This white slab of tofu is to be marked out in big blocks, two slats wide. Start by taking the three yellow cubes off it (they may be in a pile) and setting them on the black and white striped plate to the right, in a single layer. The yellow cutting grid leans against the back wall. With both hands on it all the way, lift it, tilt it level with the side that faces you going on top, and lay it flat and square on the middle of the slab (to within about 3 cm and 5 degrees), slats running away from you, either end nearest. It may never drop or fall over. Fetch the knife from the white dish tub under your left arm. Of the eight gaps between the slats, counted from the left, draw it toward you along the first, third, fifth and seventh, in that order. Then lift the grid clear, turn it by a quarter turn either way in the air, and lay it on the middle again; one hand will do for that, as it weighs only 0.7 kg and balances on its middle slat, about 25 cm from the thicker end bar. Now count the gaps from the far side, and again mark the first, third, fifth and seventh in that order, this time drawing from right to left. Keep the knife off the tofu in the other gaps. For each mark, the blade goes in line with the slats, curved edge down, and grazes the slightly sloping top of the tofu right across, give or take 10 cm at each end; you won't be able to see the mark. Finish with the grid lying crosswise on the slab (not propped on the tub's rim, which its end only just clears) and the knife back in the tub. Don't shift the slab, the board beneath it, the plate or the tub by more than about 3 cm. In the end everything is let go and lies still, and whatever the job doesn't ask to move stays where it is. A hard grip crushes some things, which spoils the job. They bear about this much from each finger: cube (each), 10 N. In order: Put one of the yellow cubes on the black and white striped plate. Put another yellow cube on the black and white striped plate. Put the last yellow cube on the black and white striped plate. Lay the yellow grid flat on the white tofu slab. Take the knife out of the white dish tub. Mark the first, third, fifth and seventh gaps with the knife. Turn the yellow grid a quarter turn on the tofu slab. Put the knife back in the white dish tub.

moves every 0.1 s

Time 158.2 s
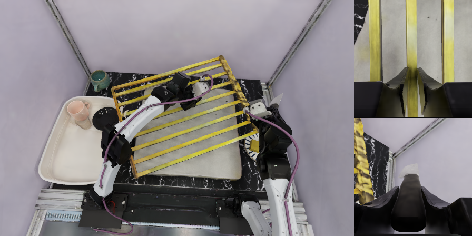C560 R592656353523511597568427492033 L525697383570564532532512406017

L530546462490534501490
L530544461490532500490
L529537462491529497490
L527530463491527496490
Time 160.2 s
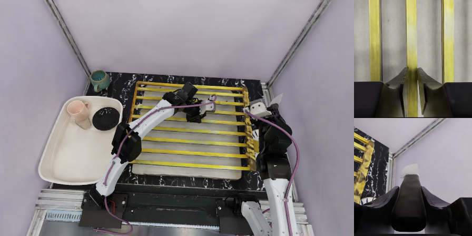C560 R592656353523511597568427492033 L534713371574567497494503400017

L500495499
L499495500
L499496501
L498496502
L498497502
L498503501
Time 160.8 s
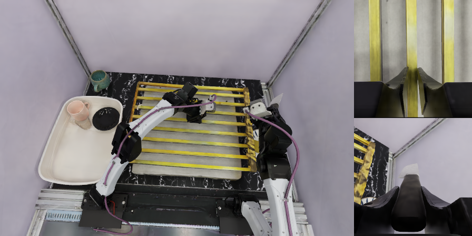C560 R592656353523511597568427492033 L534713370575566496493502400017

L499509501
L499514501
L500514501501499499490
L501512503502498498490
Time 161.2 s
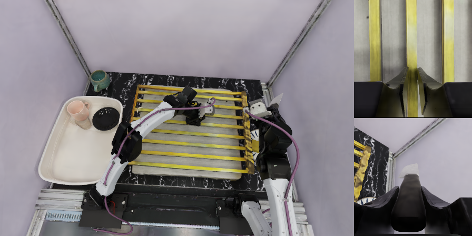C560 R592656353523511597568427492033 L533720369574567495493500400017

L502510503502498497490
L502505504503498497490
L501504504503498497490
L500502504502498499490
